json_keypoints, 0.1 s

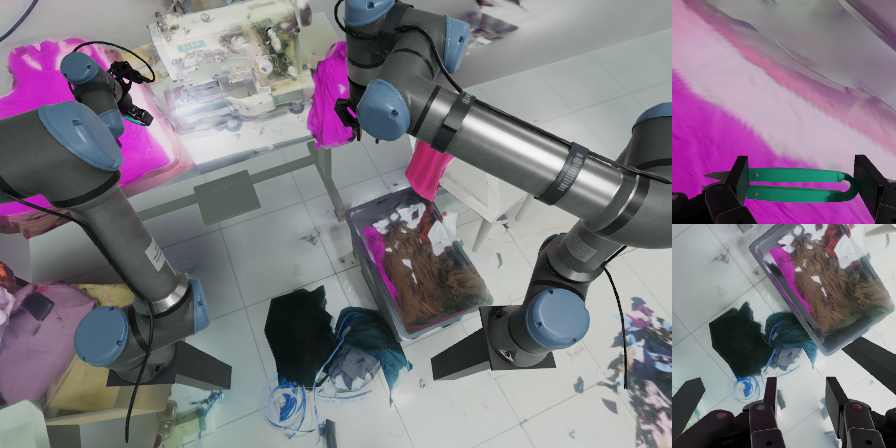R 377 -90 359, -3 -8 -100, -26 -96 9, 35. L 680 575 95, 35 3 -94, -40 -90 -17, 71. Camera -173 7 1049, 44 -2 -90, -4 -100 1
{"right": {"points": [380.1, -80.7, 478.4, 384.1, -64.1, 356.5, 369.8, -116.9, 361.2]}, "left": {"points": [638.1, 571.9, 207.7, 661.3, 534.1, 87.2, 698.0, 616.3, 103.2]}}

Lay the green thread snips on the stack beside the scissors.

{"right": {"points": [380.1, -80.6, 478.5, 384.0, -64.2, 356.6, 369.9, -116.8, 361.4]}, "left": {"points": [637.1, 571.6, 203.9, 662.1, 538.0, 84.2, 695.1, 611.7, 98.5]}}
